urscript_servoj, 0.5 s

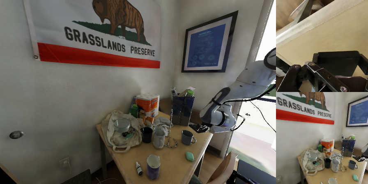R joints -40 19 11 -146 27 188 -30, 436 -300 83, 31 -19 -93, 50 87 -1, 79. Camera 259 574 591, 77 -60 -22, -61 -79 2
servoj([-0.7061, 0.3319, 0.1848, -2.5561, 0.4733, 3.2825, -0.5248])
rq_move(25)

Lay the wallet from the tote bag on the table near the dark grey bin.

servoj([-0.8297, 0.5453, 0.2910, -2.4522, 0.4392, 3.4109, -0.5610])
rq_move(143)
